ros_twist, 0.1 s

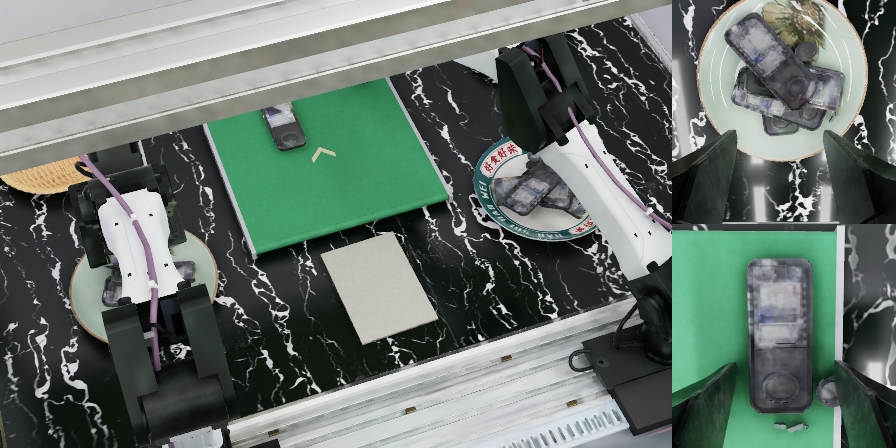R 614 -97 44, 72 1 -69, 3 -100 1, 67. L 292 308 136, 56 1 -83, 1 -100 0, 64. Camera -522 323 1198, 57 -20 -80, -33 -94 0

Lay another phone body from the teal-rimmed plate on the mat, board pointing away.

right_twist: {linear: {x: -0.067, y: -0.028, z: 0.085}, angular: {x: 0.05, y: 0.20, z: 0.38}}
right_gripper: {position: 0.068}
left_twist: {linear: {x: 0.000, y: 0.000, z: 0.000}, angular: {x: 0.00, y: 0.00, z: 0.00}}
left_gripper: {position: 0.064}
